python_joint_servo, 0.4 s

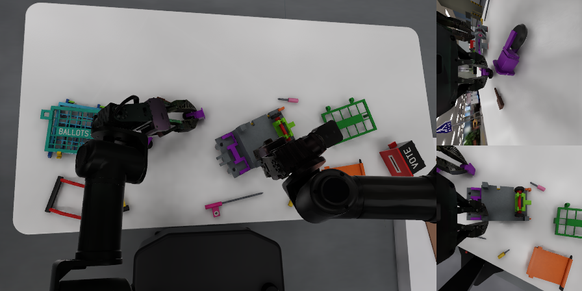R joints -67 -28 97 -111 -160 -61 -74, 381 -64 54, 4 -4 -100, -90 -44 -2, 16. L joints -23 15 -10 -65 163 -3 71, 514 105 24, 22 -78 -59, 96 26 0, 21. Camera 300 194 843, 15 -18 -97, -3 -98 18
right.servo_j([-1.163, -0.482, 1.694, -1.933, -2.789, -1.059, -1.291])
right.gripper.move(0.016)
left.servo_j([-0.409, 0.267, -0.169, -1.135, 2.840, -0.048, 1.239])
left.gripper.move(0.021)

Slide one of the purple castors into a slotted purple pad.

right.gripper.move(0.000)
left.servo_j([-0.364, 0.276, -0.136, -1.286, 2.832, -0.184, 1.250])
left.gripper.move(0.000)
